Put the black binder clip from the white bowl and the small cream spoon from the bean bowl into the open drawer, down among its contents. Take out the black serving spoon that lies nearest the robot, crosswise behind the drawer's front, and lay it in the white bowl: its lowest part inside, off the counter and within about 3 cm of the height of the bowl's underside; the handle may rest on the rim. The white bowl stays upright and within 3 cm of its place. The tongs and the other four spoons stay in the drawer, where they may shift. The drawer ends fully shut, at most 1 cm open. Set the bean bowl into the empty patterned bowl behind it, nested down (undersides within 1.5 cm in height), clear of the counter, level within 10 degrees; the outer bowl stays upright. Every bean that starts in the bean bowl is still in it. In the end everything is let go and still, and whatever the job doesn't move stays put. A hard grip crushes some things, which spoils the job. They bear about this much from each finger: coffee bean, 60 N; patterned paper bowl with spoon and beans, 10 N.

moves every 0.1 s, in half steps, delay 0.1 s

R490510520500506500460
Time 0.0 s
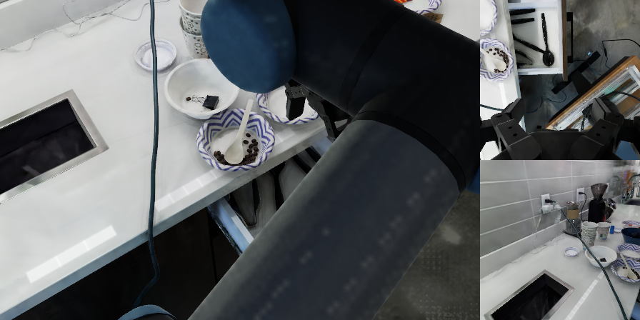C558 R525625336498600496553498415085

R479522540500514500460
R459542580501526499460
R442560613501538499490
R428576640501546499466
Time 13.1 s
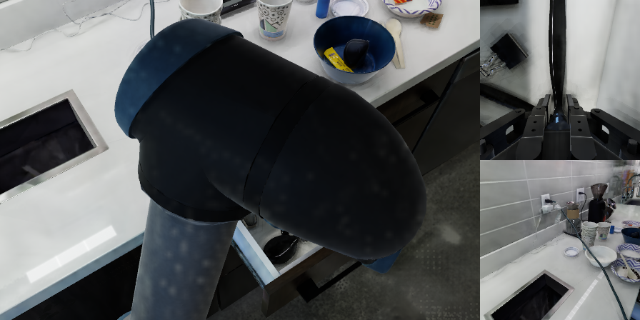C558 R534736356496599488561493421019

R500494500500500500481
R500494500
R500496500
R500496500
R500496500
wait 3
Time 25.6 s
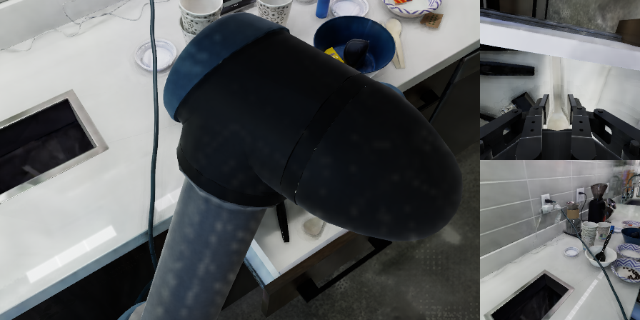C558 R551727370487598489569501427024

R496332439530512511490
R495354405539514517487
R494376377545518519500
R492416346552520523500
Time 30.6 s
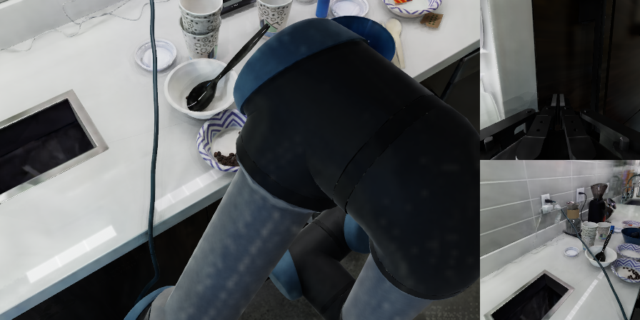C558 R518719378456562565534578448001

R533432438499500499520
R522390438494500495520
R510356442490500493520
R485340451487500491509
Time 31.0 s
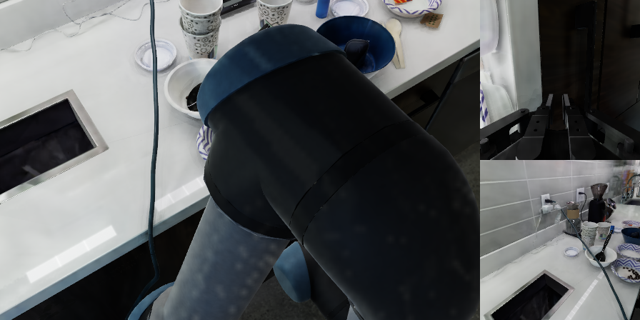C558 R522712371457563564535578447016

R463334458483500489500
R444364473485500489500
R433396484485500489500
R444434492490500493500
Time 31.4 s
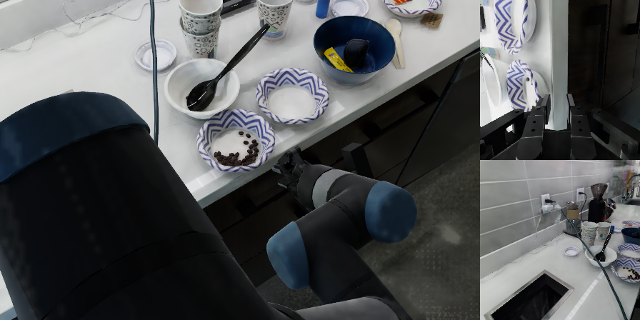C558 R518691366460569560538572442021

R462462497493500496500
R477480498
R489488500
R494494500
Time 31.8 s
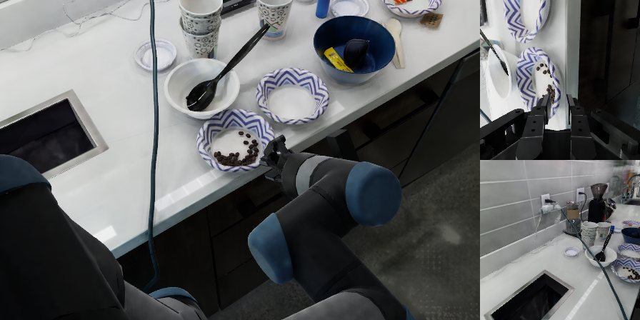C558 R514687366461572558540570440021

R497496500
hold
hold
hold
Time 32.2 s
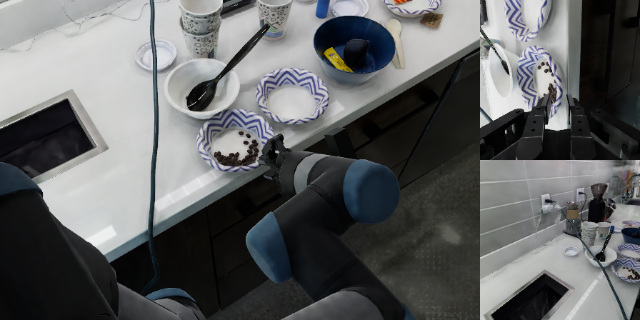C558 R513687366461572557540570440021

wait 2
R492516512
R484532523
R476546535
R469558539
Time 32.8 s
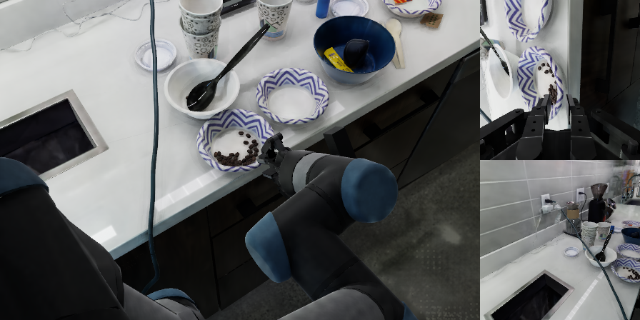C558 R513688368461572558540570440021

R470556538
R472552534
R474546528
R476542524
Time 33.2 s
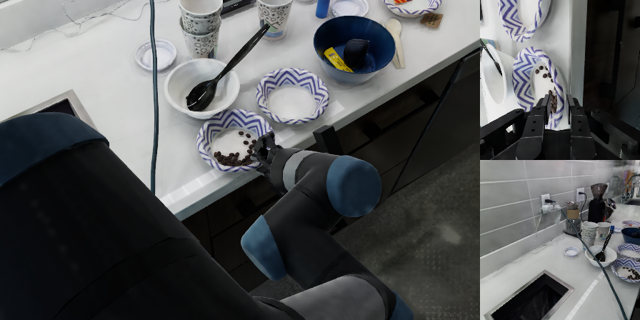C558 R510694373461572558540570440021

R481534518500500500491
R485526513500500500491
R488518508500500500491
R492514503
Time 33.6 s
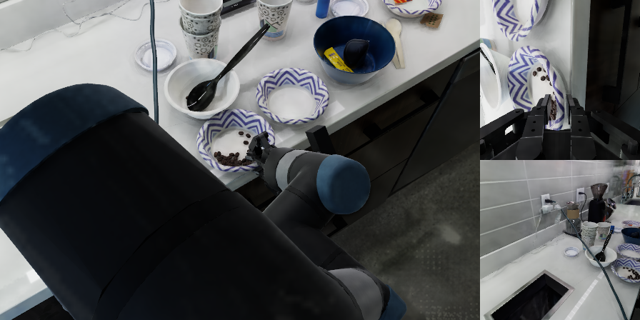C558 R508697375462572558540570441014

R494510500
R494508497
R496506496
R496506496
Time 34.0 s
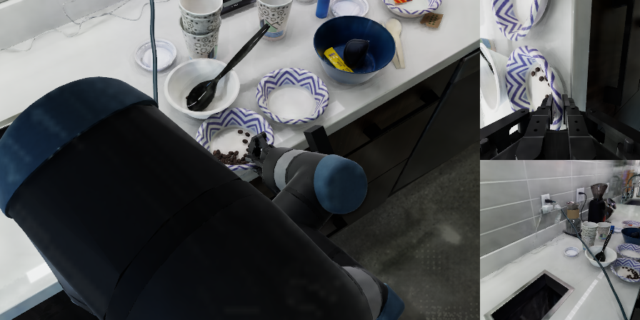C558 R507698375462572558540570441012

R496506496
R497504497
hold
hold
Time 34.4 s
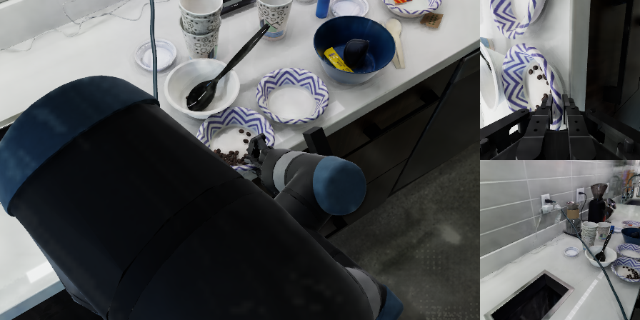C558 R507698375461572558540570440012

hold
hold
hold
R501492501494500497500
R503484500491500495500
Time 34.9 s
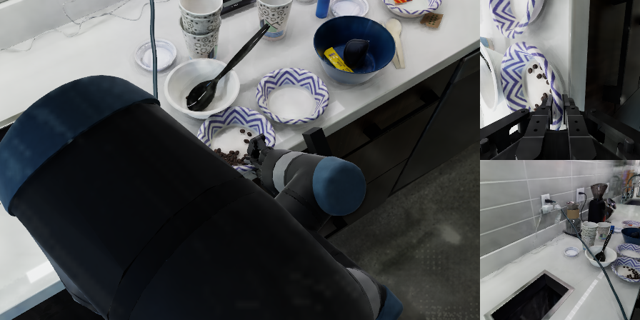C558 R507699375461572558540570440012

R511478488491500495500
R520476478496500496500
R527464479503500500500
R533454484509500502500
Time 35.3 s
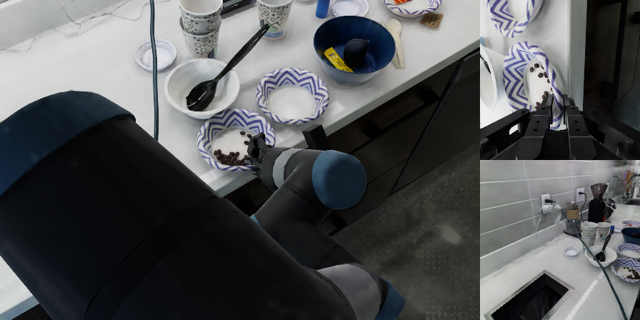C558 R507697373462574555541567438012

R530442509510500504500
R524432530510500504500
R516434547507500504500
R511438556
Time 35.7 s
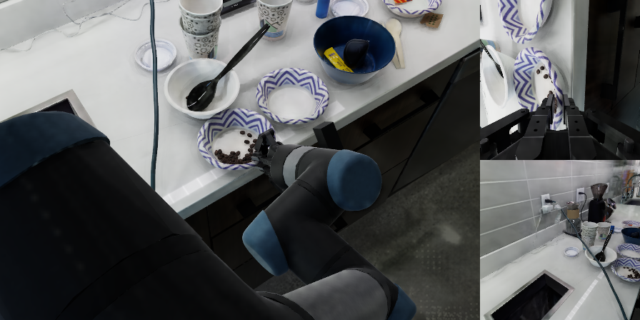C558 R511691373461572557540569440012

R506454546
R504468534
R504480520
R503488511
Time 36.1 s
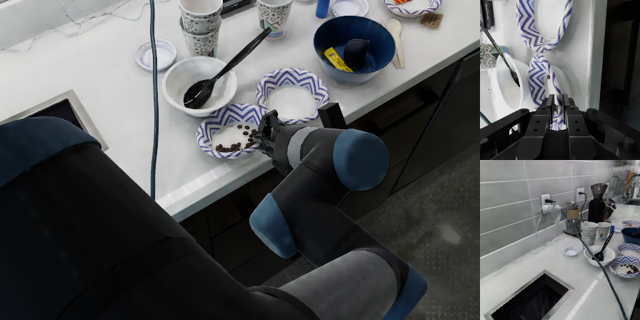C558 R511686379460571558539570441012

R502492507
R502494504
hold
hold
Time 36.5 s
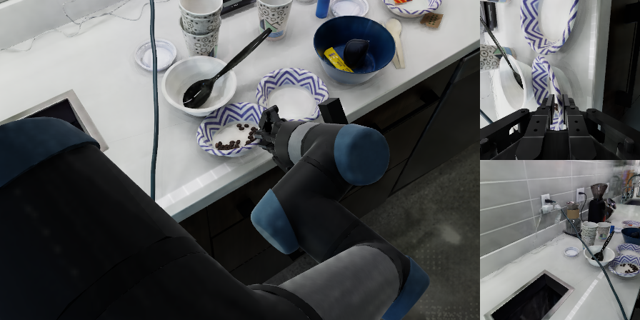C558 R512685380460571559539571441012

hold
hold
hold
hold
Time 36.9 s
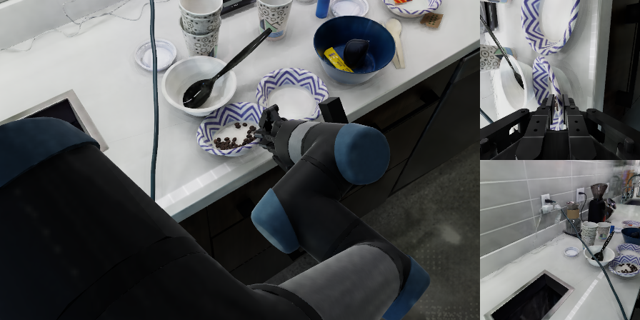C558 R512684380460571559539571441012

hold
hold
hold
hold
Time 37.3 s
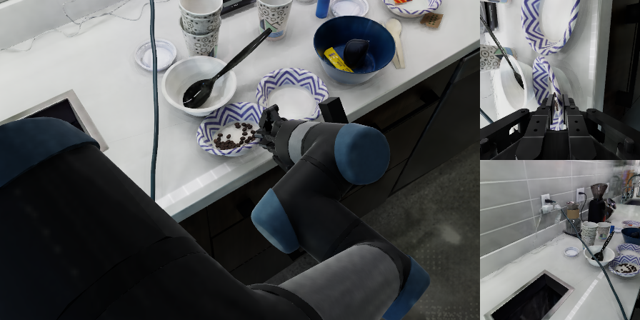C558 R512684380460571559539571441012

hold
hold
hold
hold
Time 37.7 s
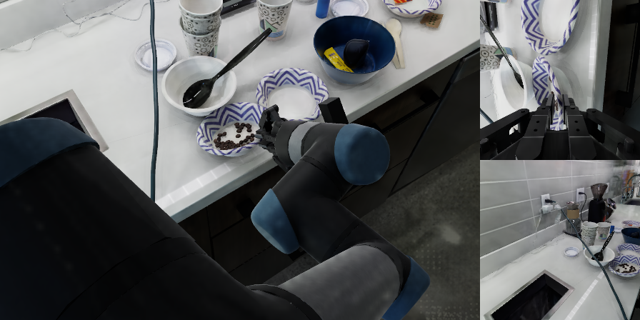C558 R512685380460571559539571441012

hold
hold
hold
hold
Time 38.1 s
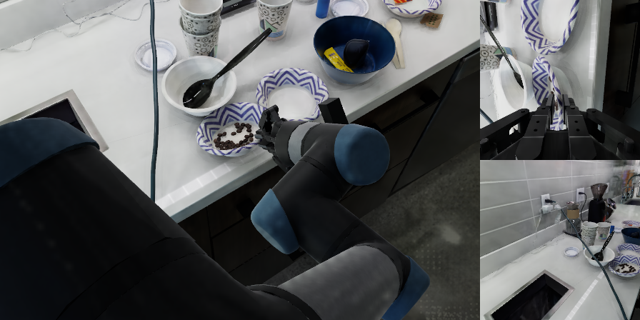C558 R512685380460571559539571441012

hold
hold
hold
hold
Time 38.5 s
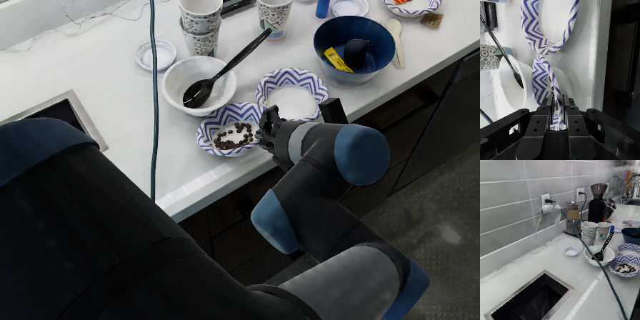C558 R512685380460571559539571441012

hold
hold
hold
hold
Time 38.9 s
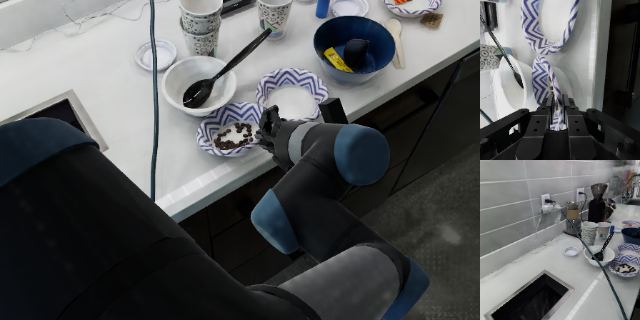C558 R512685380460571559539571441012

hold
hold
hold
hold
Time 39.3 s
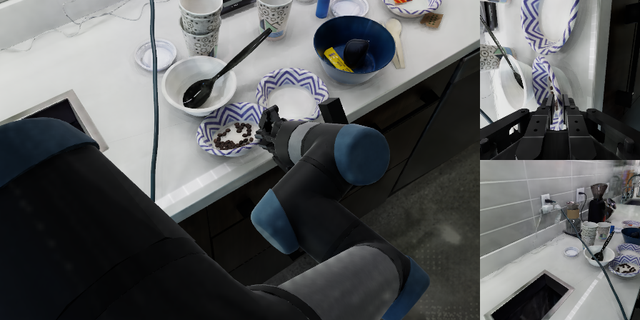C558 R512685380460571559539571441012

hold
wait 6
R498508493
R497516486
R495524479
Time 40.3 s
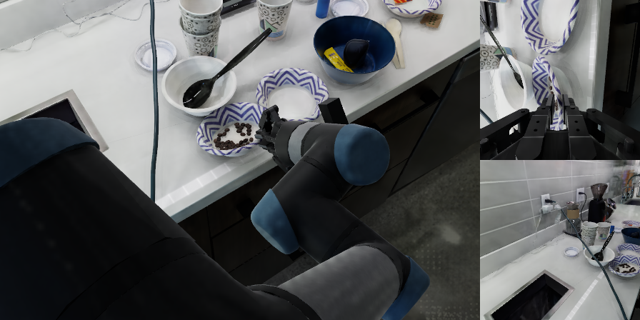C558 R512685380460571559539571441012

R493528475499500499500
R490532472
R489532471
R488534472
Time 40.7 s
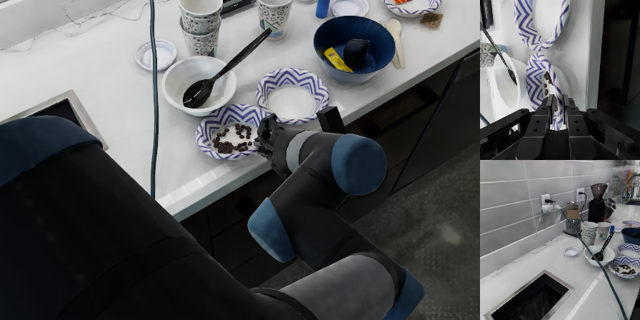C558 R511688377461571558539570441012

R489534474
R491532478499500499509
R494532480499500499509
R494524486499500499509
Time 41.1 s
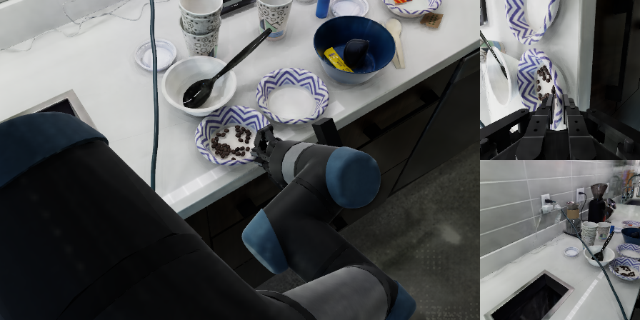C558 R510691374461571558540570441012

R495518490497500500509
R497512494
R498508496
R498506496
